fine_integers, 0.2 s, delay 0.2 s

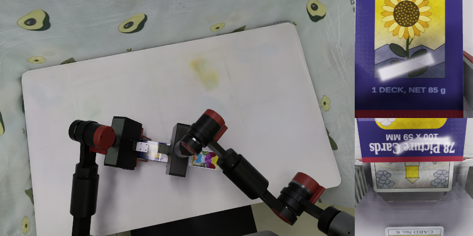R 305 20 31, 6 14 -99, 94 -35 1, 70. L 334 108 21, -15 -41 -90, -94 34 0, 60. Camera 222 24 976, 20 -4 -98, -20 -98 0
30491,2029,3091,-25097,-17381,-1960,7000,33425,10761,2053,15761,-22530,3650,6044

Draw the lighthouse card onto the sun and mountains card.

30350,1688,2831,-25097,-17381,-1960,6990,33433,10769,2058,15759,-22533,3644,5648
